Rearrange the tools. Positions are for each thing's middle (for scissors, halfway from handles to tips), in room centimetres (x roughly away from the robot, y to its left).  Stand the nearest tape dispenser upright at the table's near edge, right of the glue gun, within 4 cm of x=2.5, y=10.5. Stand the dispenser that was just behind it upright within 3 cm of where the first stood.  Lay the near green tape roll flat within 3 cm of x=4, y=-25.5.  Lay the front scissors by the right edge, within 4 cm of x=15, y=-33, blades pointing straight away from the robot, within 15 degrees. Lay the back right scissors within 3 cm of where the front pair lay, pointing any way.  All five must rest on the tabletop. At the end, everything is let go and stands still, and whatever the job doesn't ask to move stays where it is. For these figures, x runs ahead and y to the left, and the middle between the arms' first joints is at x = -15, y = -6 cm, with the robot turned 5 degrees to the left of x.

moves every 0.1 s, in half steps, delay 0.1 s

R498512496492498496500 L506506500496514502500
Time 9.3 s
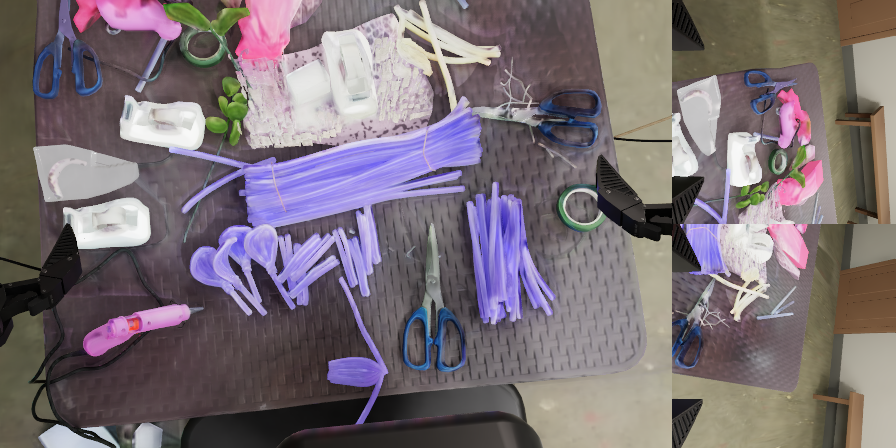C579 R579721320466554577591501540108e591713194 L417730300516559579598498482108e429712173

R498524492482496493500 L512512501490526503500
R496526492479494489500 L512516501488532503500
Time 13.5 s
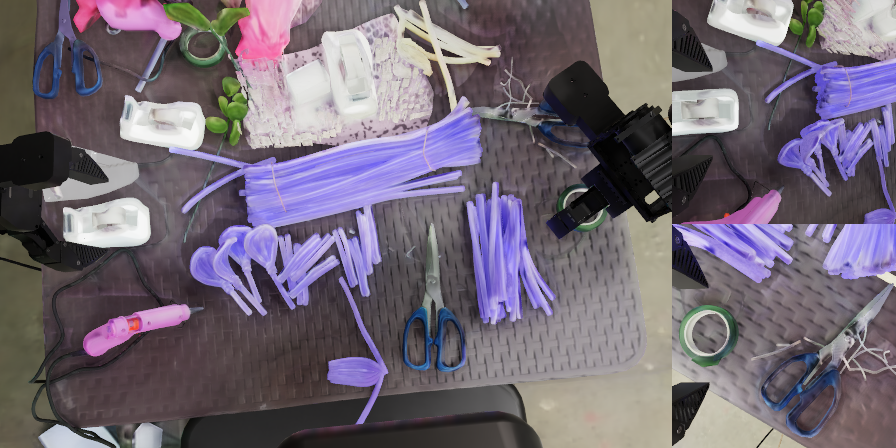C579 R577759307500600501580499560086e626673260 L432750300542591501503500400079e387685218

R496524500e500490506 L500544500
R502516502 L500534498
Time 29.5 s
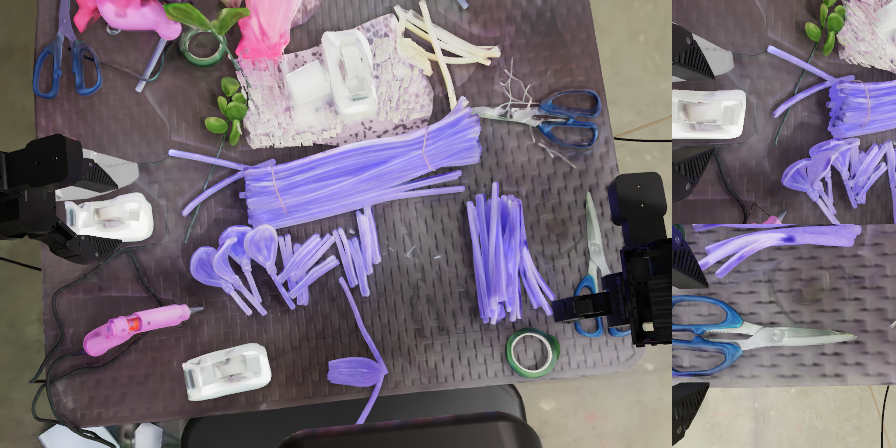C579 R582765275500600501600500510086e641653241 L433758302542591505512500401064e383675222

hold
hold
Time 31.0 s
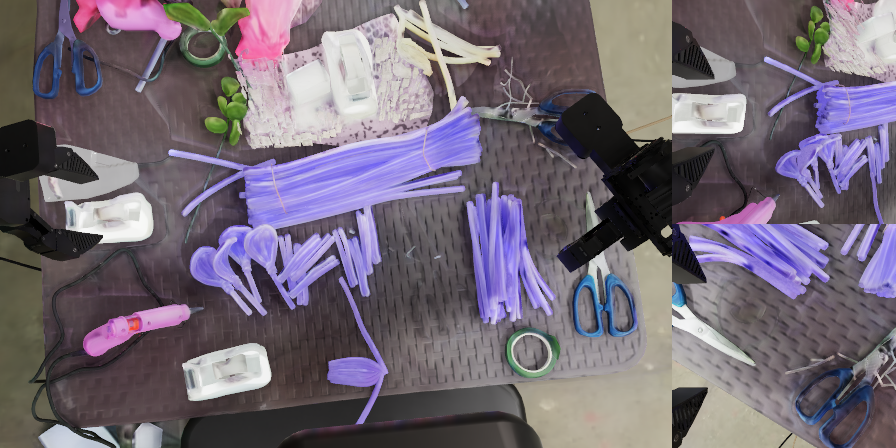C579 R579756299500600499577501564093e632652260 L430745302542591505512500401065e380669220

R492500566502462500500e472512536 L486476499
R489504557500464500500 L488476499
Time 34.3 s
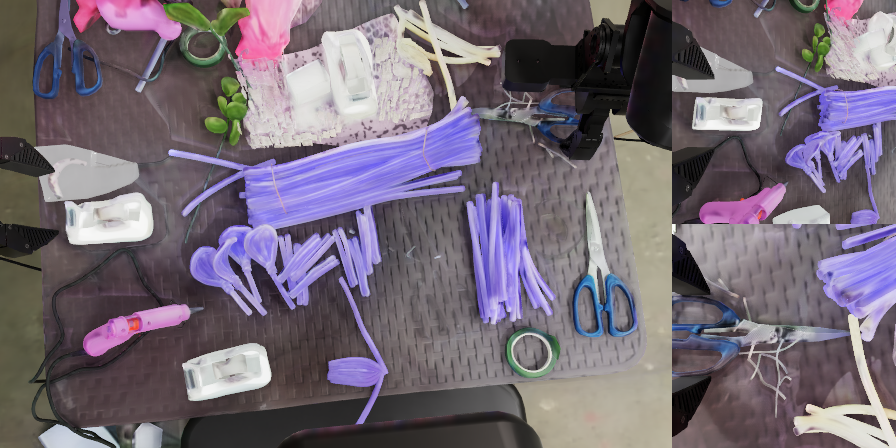C579 R574765336500600501504499600076e616651278 L422733301542591505512500401065e378661217

R502502496498500500460
R516494495
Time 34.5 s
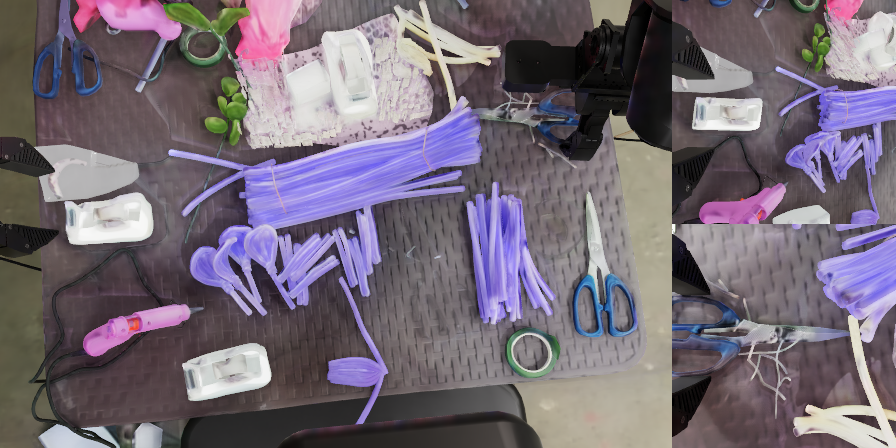C579 R574765336500600501504499600076e617651278 L422733301542591505512500401065e378661217

R530488494
R538472494
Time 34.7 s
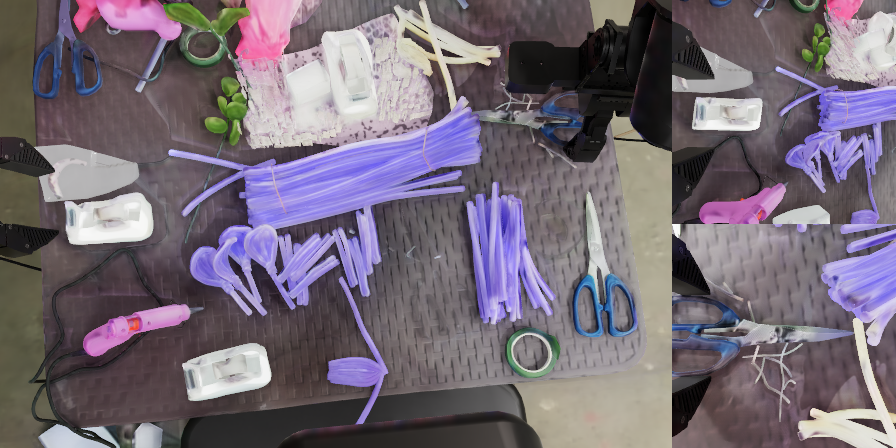C579 R576764335500600500504500600076e618651277 L422733301542591505512500401065e378661217

R536460494
R524438499
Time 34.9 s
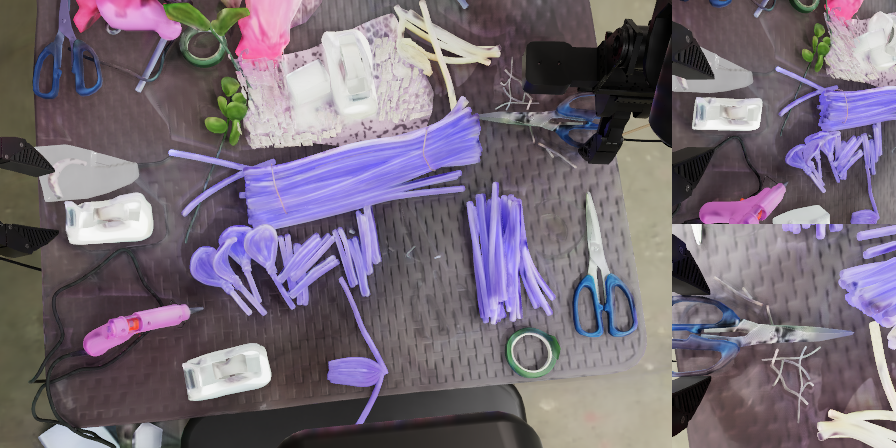C579 R580762334500600499504501600076e620649275 L422733301542591505512500401065e378661217

R512424503e530482470
R502446508e517492481
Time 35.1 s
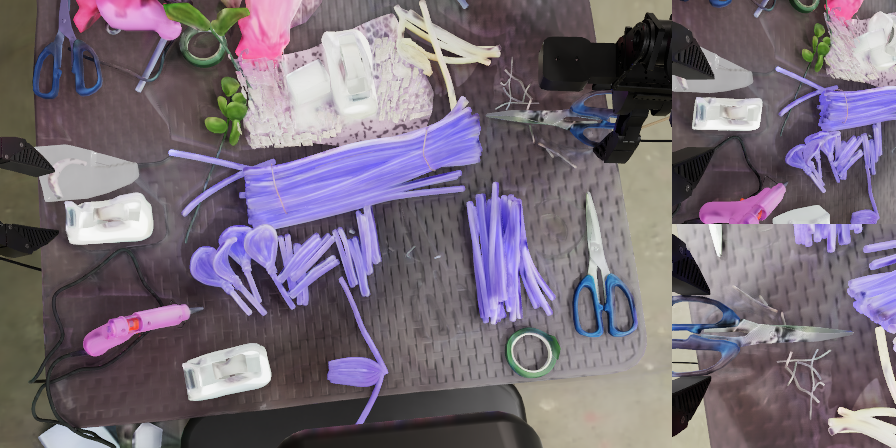C579 R583756333500600499504501600076e623647272 L422733301542591505512500401065e378661217

R498480506
hold
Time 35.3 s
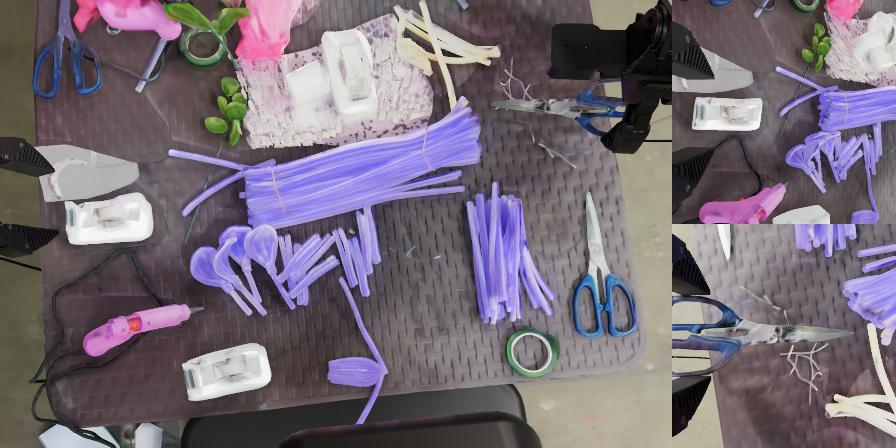C579 R583751334500600500504500600076e625647271 L422733301542591505512500401065e378661217

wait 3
R491476487500508500490
R481454477500514500490
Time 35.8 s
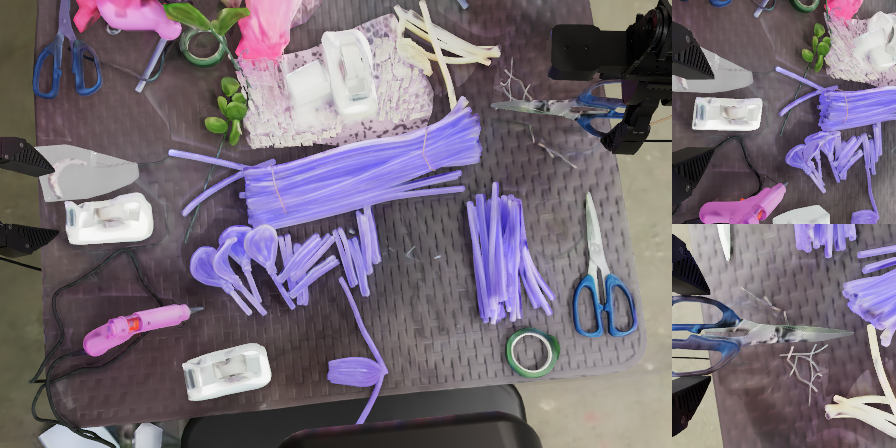C579 R583751333500600499505501600076e625647270 L422733301542591505512500401065e378661217

R464460468504522502490
R456480459504528502490
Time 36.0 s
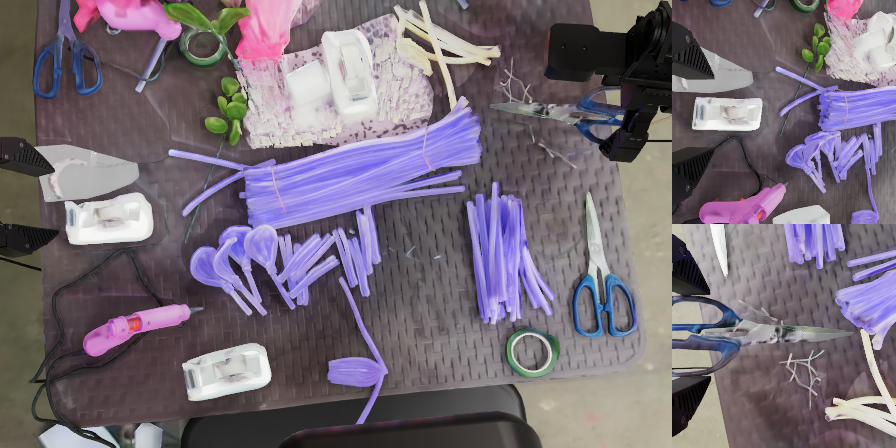C579 R581747330500600500512500599076e625646270 L422733301542591505512500401065e378661217

R455496445500530500490
R453500445498530500490
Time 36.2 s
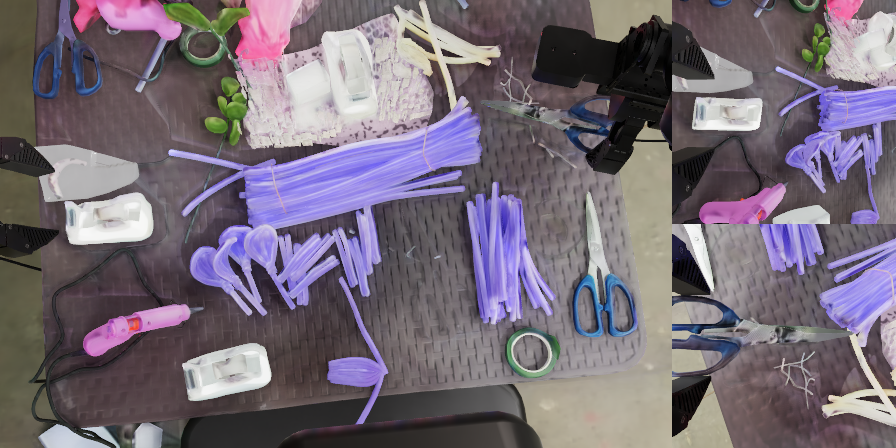C579 R577746325500600501524499597076e625646270 L422733301542591505512500401065e378661217

R451500445498530502490
R453502447500530502490
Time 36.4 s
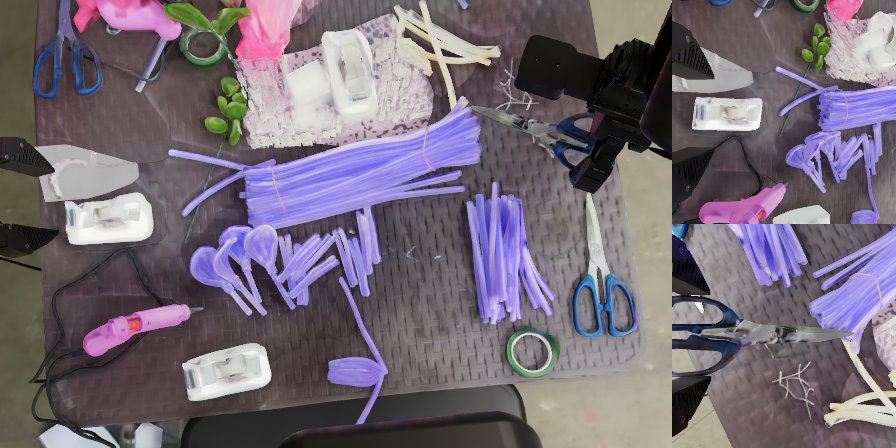C579 R573746320500600501535499594076e624649272 L422733301542591505512500401065e378661217

R455502447500532502490
R453504445498532502490
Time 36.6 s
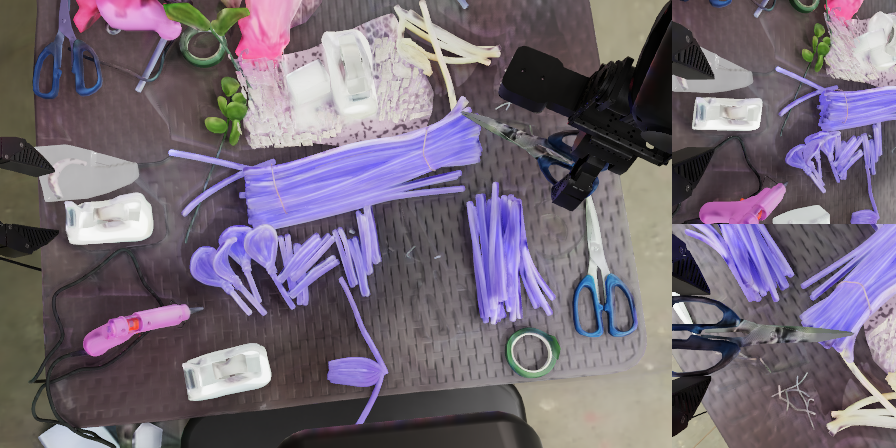C579 R569746315500600501544499590076e622653273 L422733301542591505512500401065e378661217

R453504441498534502490
R451504439498538500490
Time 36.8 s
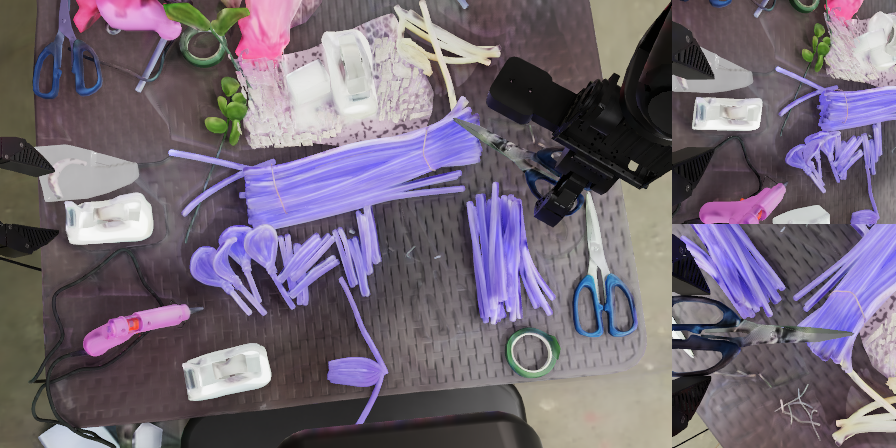C579 R564746310500600501553499585076e621656273 L422733301542591505512500401065e378661217

R458506437498538498490e504490498
R463504442498534498490e506494494
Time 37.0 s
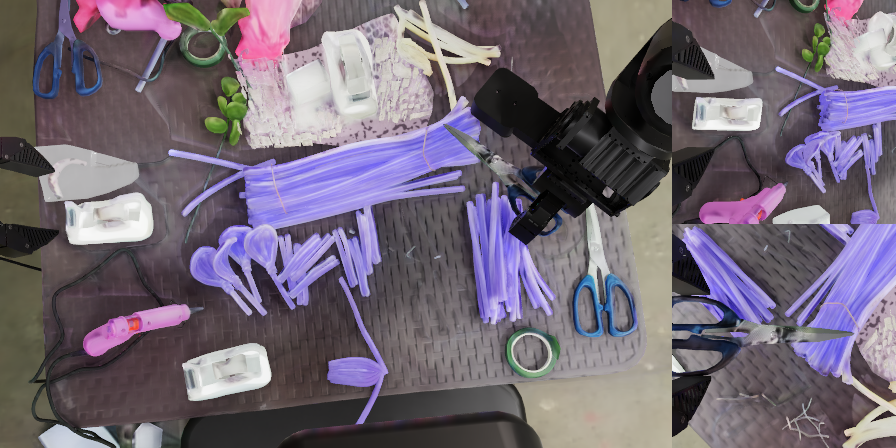C579 R559746304499600501564500576076e621656273 L422733301542591505512500401065e378661217

R465502444500532500490
R461504444500532500490
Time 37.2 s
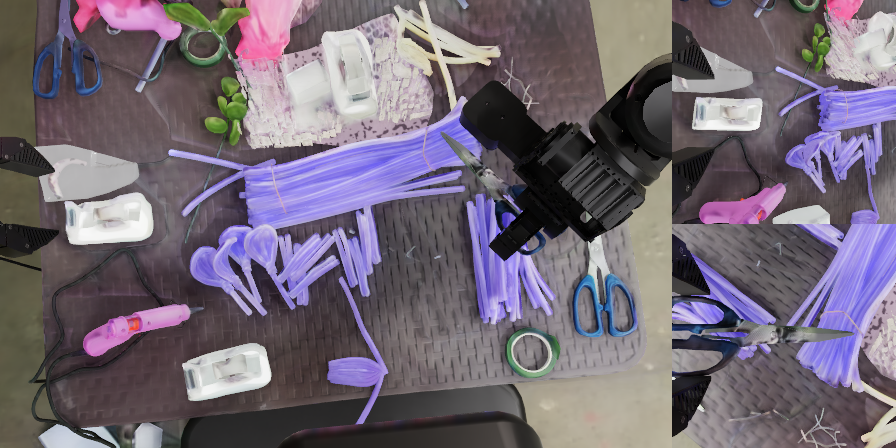C579 R555746299500600501574499568076e622656273 L422733301542591505512500401065e378661217

R462506438498530500490
R460506438498530502490
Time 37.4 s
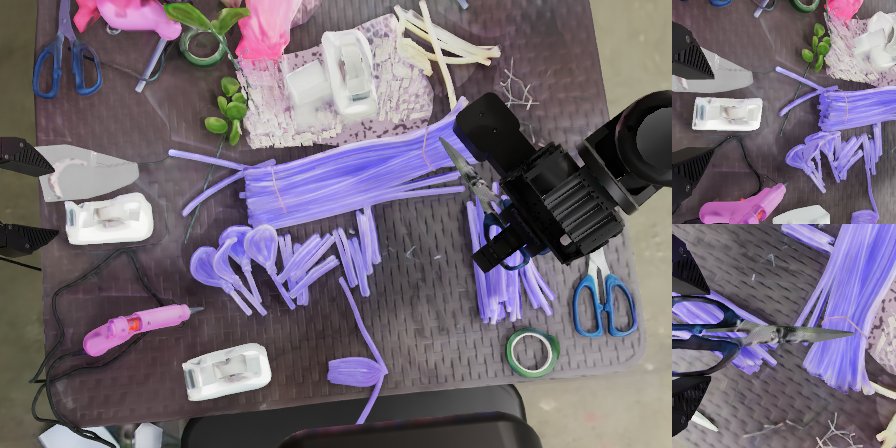C579 R551746293500600502581499558076e623657272 L422733301542591505512500401065e378661217

R460506438498530502490
R460504438498530500490
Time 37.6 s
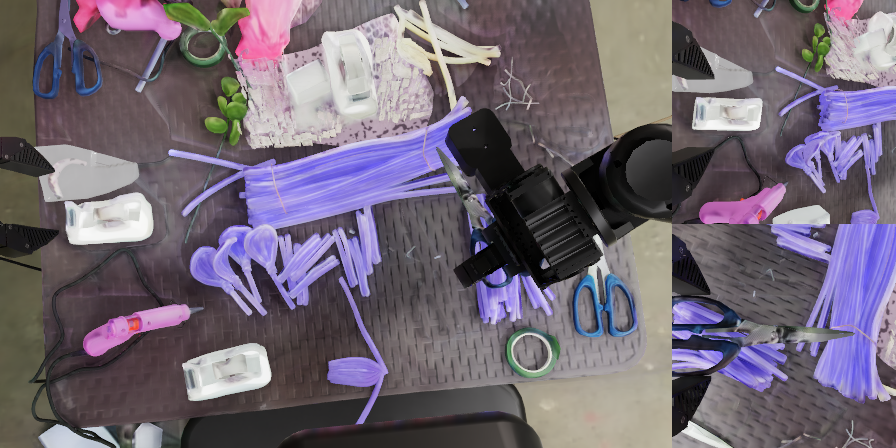C579 R547747288500600502587499549076e623659271 L422733301542591505512500401065e378661217

R458504435498530500490
R456504435498530502490
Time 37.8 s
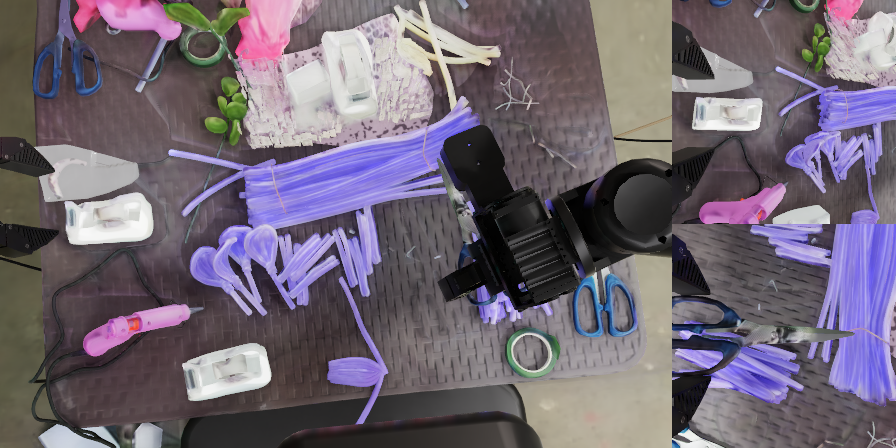C579 R543747283500600502593499538076e622661271 L422733301542591505512500401065e378661217

R458506435498530502490
R458506437498530500490
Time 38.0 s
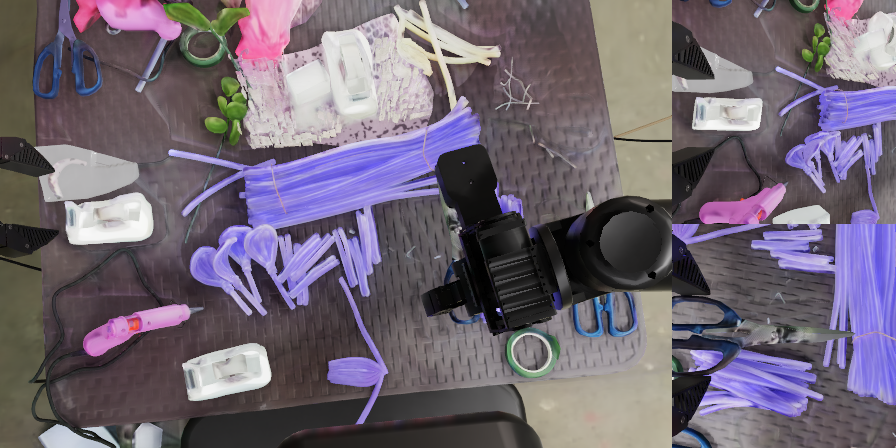C579 R539747277500600502596499527076e621665271 L422733301542591505512500401065e378661217

R459520440496528500490e463534522
R461532442496524502490e457536522
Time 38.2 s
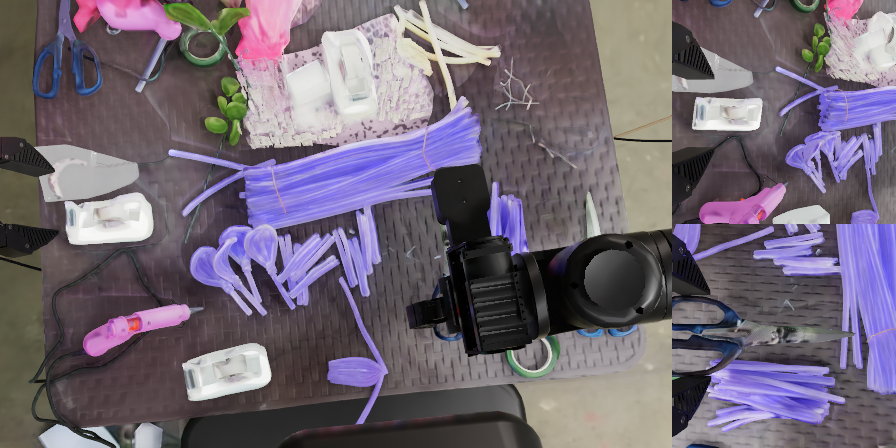C579 R535748272500600502599499515076e618669273 L422733301542591505512500401065e378661217

R478544463498514500490
R489546477
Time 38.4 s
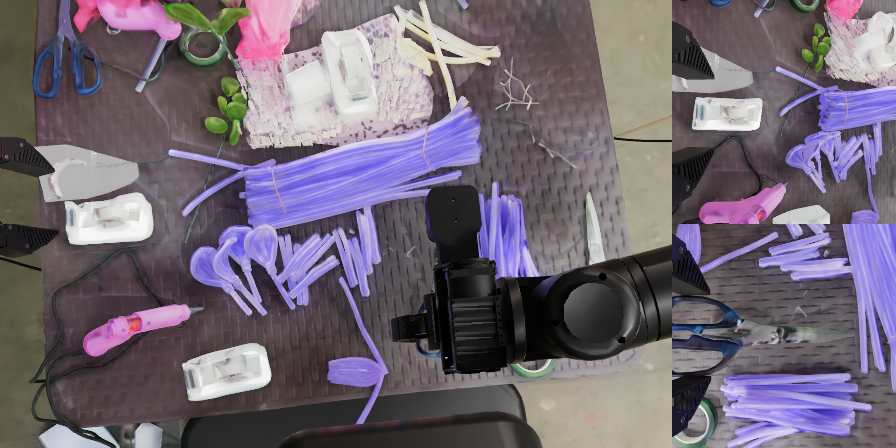C579 R532752267500600501600500508076e614672274 L422733301542591505512500401065e378661217

R497544490498504500490
R498526494
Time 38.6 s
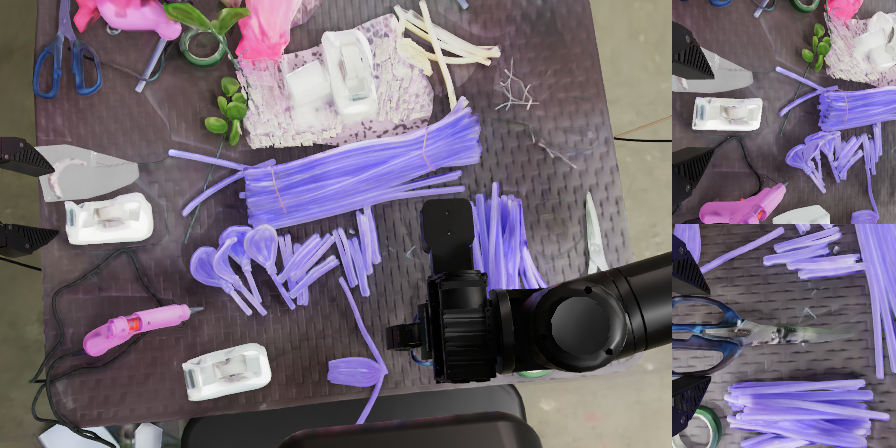C579 R531756266500600501600500506076e613674274 L422733301542591505512500401065e378661217

R500522496e487490515
R500522500e485486519
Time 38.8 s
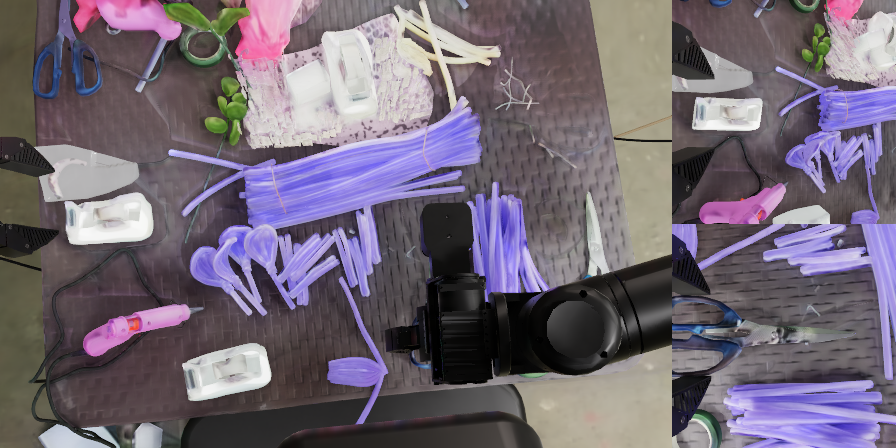C579 R531759265500600500600500505076e612675274 L422733301542591505512500401065e378661217

R504520504
R502516504
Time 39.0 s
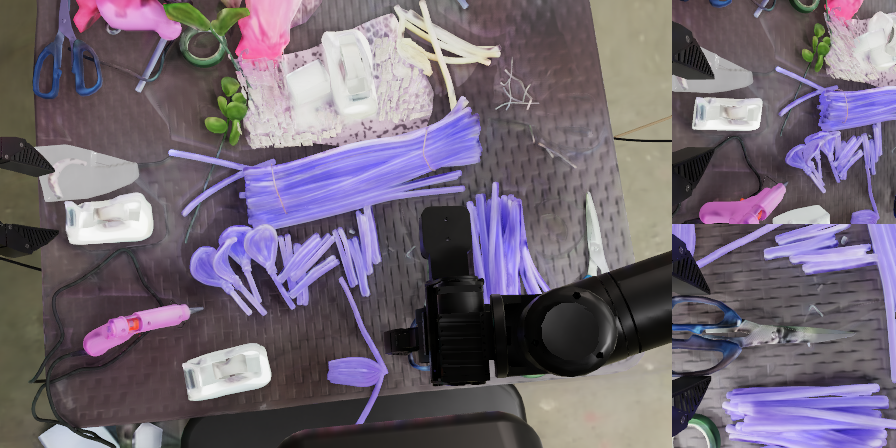C579 R531761265500600500600500505076e611674276 L422733301542591505512500401065e378661217

R498514502
R500514500
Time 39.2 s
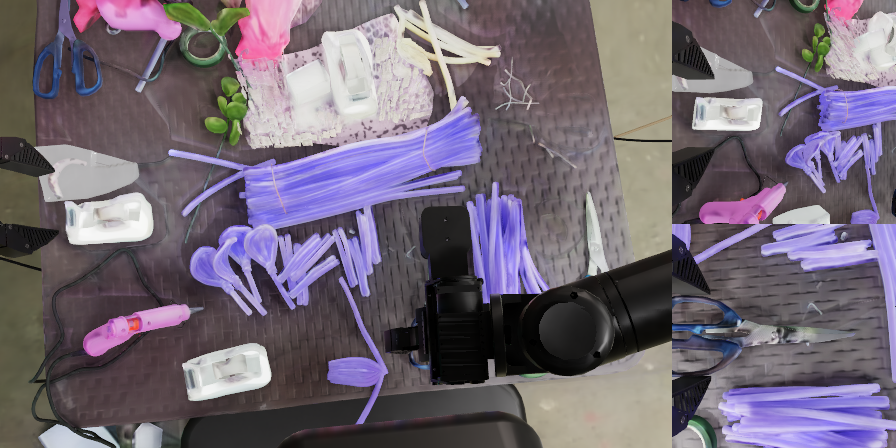C579 R531762265500600500600500505076e611674276 L422733301542591505512500401065e378661217

R500516498e487494513
R500514500e487490515
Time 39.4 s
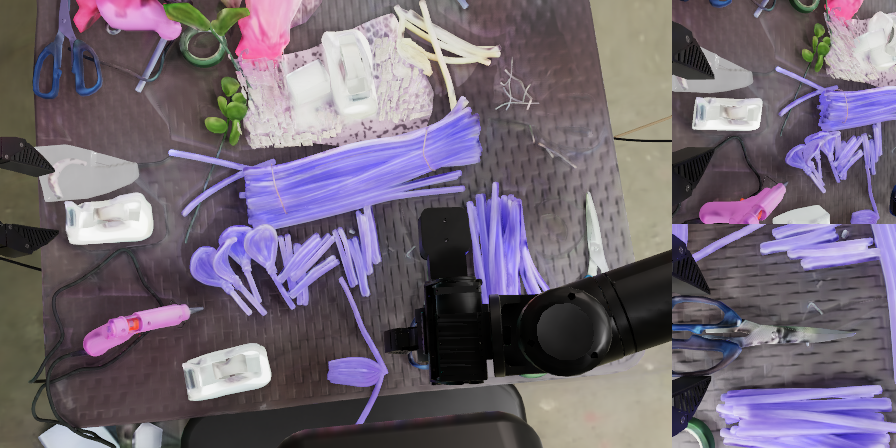C579 R531764265500600500600500505076e610674276 L422733301542591505512500401065e378661217

R502506504502500498514
R500502504502500498511
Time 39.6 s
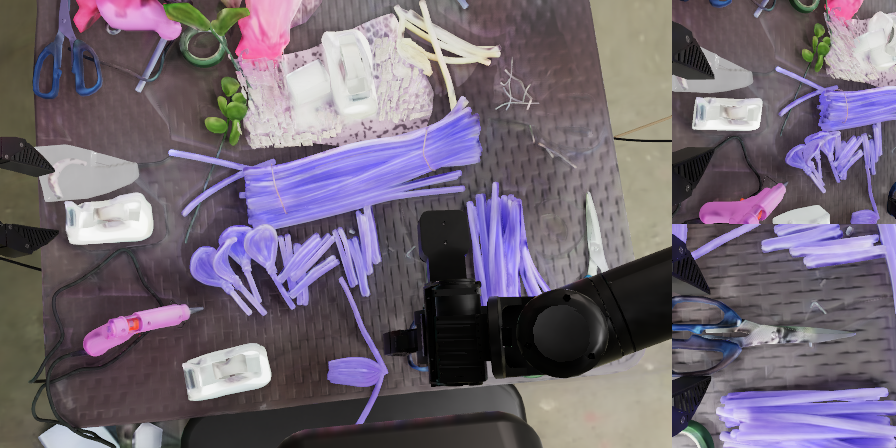C579 R531765265500600500600500505076e609673278 L422733301542591505512500401065e378661217

R500502504500500500510
hold
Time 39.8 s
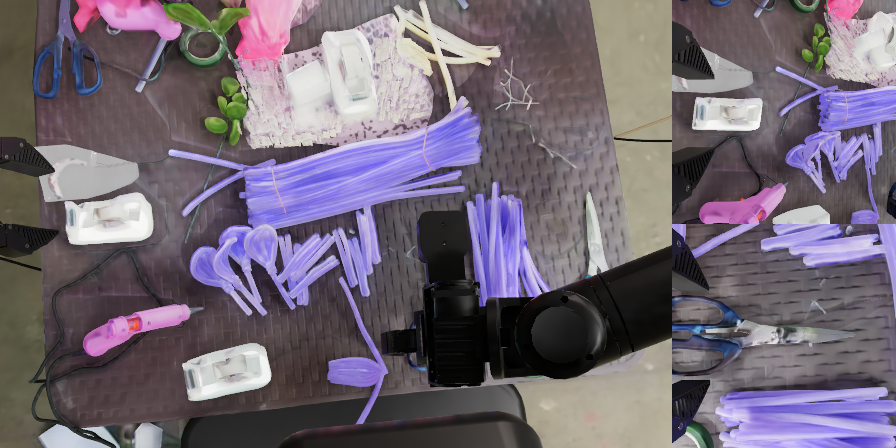C579 R531765265500600500600500506084e609673278 L422733301542591505512500401065e378661217

hold
hold
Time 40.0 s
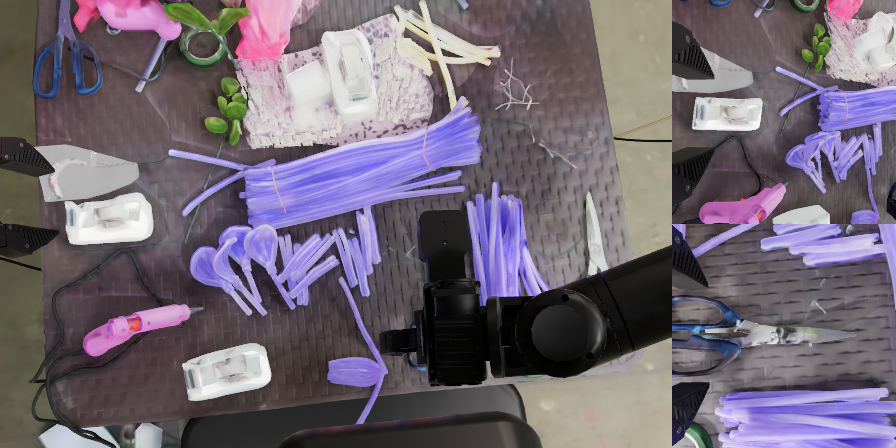C579 R531765265500600500600500506086e609673278 L422733301542591505512500401065e378661217

hold
R500478502
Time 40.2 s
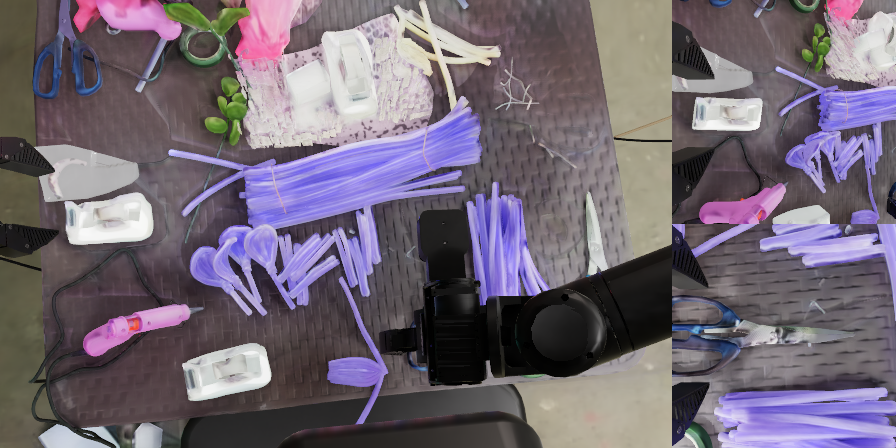C579 R531765265500600500600500505086e609673278 L422733301542591505512500401065e378661217

R500456500
R498438500
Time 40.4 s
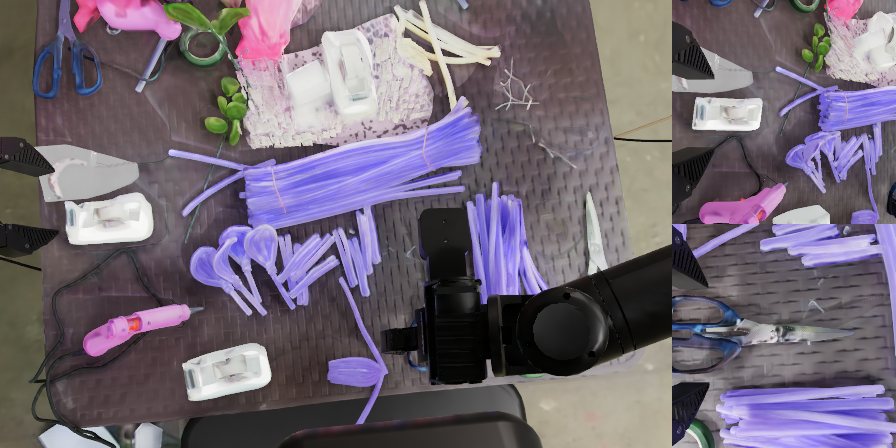C579 R531763265500600500600500505086e609672278 L422733301542591505512500401065e378661217

R498434502
R496432504e501460514
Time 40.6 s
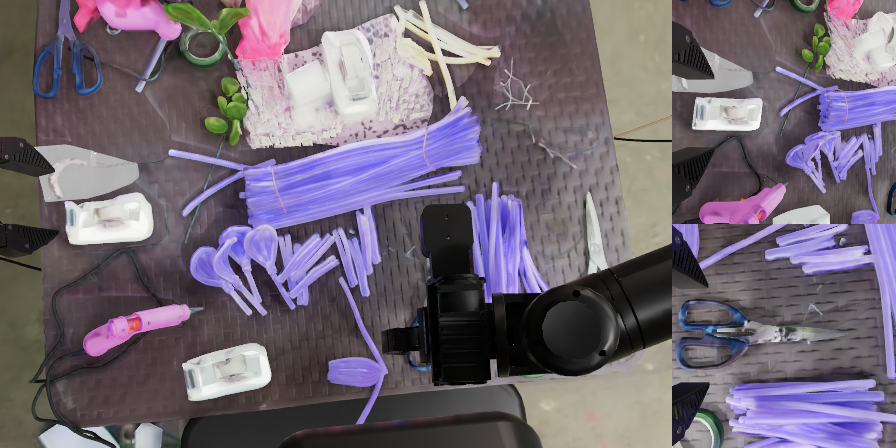C579 R531756265500600500600500506086e610669278 L422733301542591505512500401065e378661217

R496432504e499456516
R498458504
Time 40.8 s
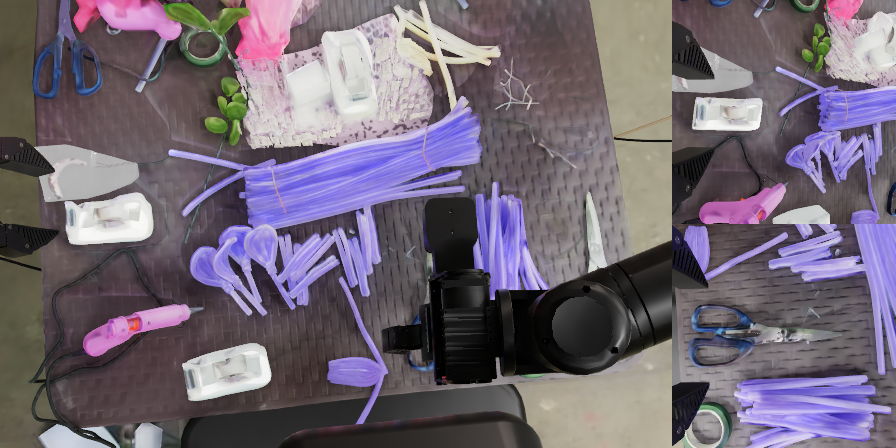C579 R531748265500600499600500505086e611665280 L422733301542591505512500401065e378661217

R498486502
hold
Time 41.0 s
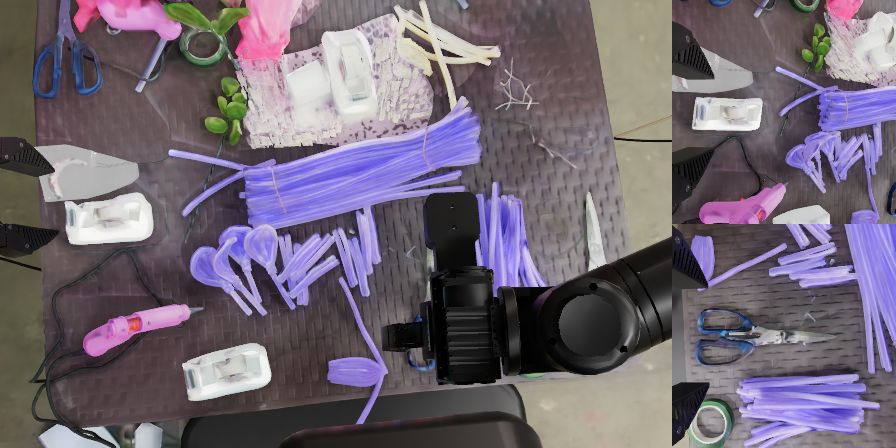C579 R531746265500600500600500506086e611663280 L422733301542591505512500401065e378661217

hold
hold
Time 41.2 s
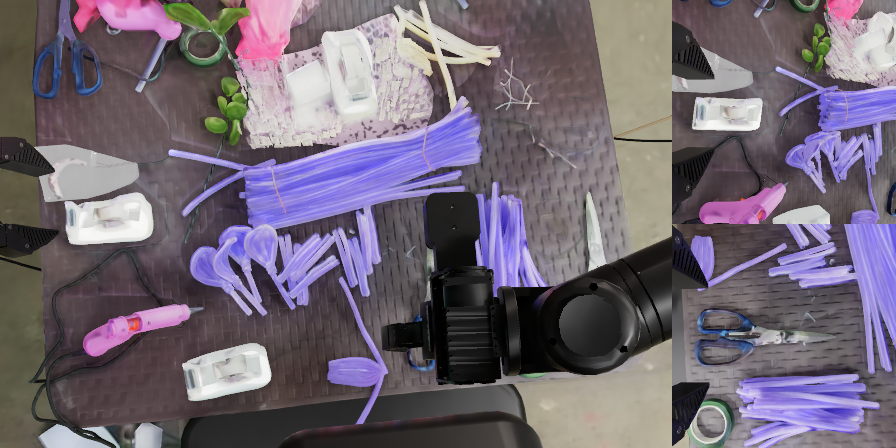C579 R531746265500600500600500505086e611663280 L422733301542591505512500401065e378661217

hold
hold
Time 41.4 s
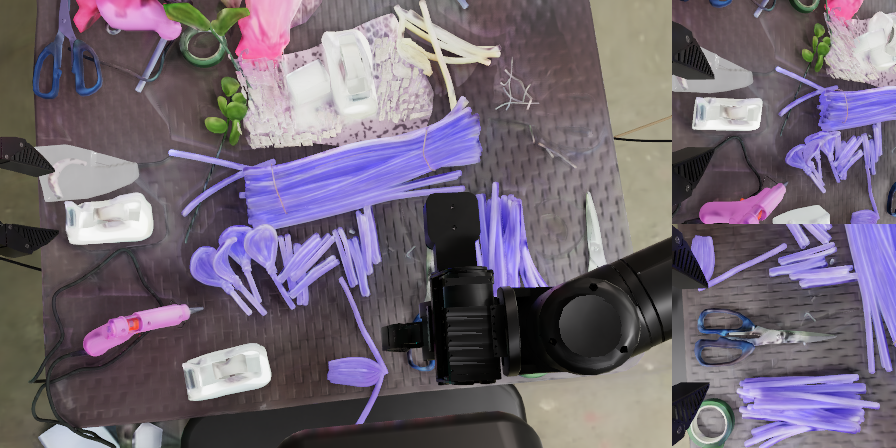C579 R531746265500600500600500505086e611663280 L422733301542591505512500401065e378661217

hold
hold
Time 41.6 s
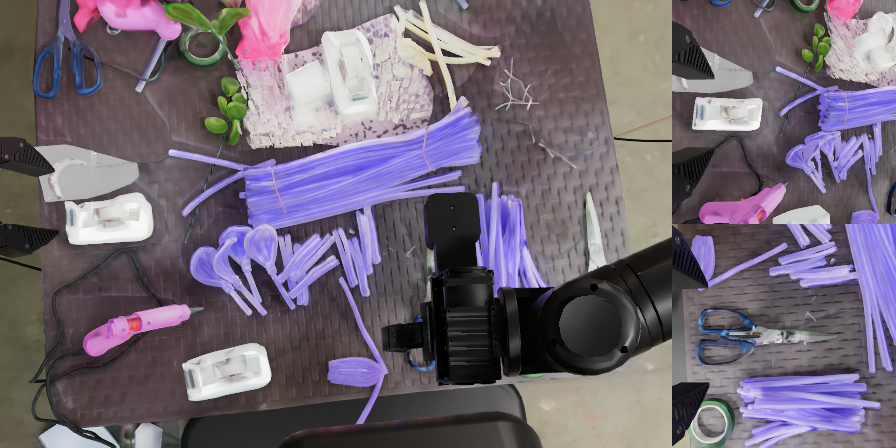C579 R531746265500600500600500505086e611663280 L422733301542591505512500401065e378661217

hold
hold
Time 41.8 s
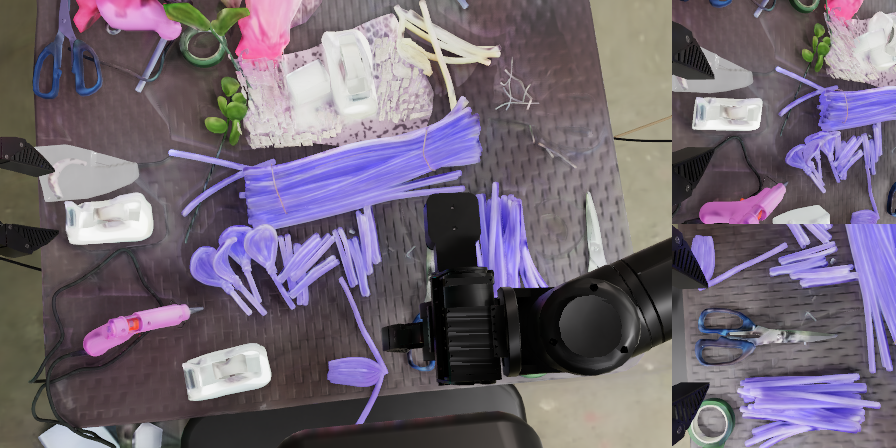C579 R531746265500600500600500505086e611663280 L422733301542591505512500401065e378661217

hold
hold
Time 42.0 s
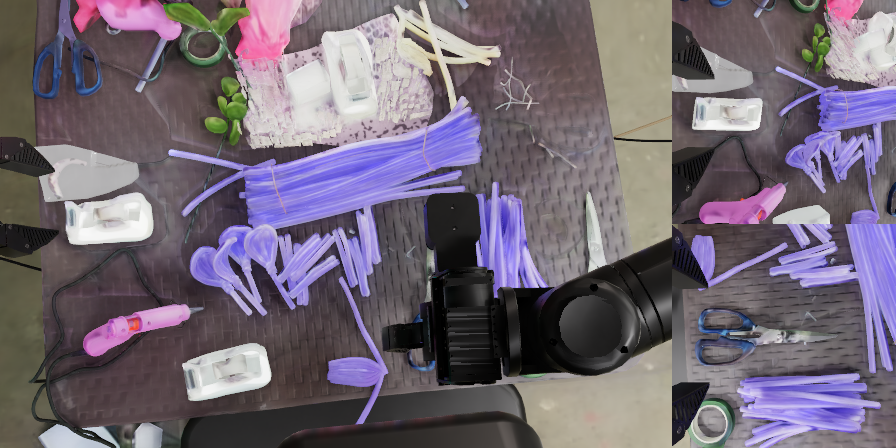C579 R531746265500600500600500505086e611663280 L422733301542591505512500401065e378661217

hold
hold
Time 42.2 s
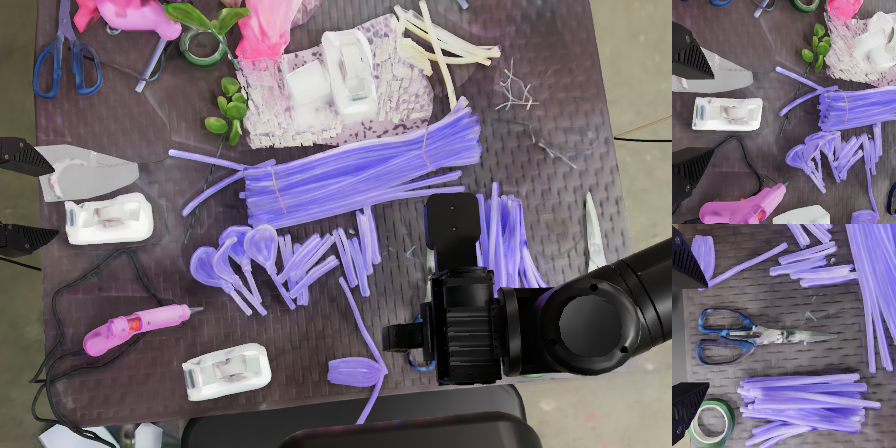C579 R531746265500600500600500505086e611663280 L422733301542591505512500401065e378661217

done
